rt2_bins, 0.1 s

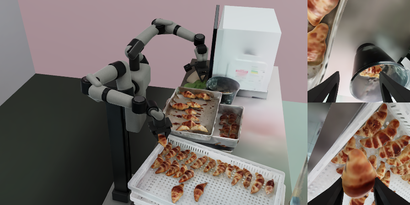R 298 -406 348, 10 5 -99, 85 51 12, 38. L 393 216 350, 2 13 -99, -41 90 11, 54. Base. Camera 562 -1493 1318, -22 79 -56, 96 27 0

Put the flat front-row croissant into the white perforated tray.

0 129 123 127 128 127 121 151 126 127 128 130 129 124 103 128 128 128
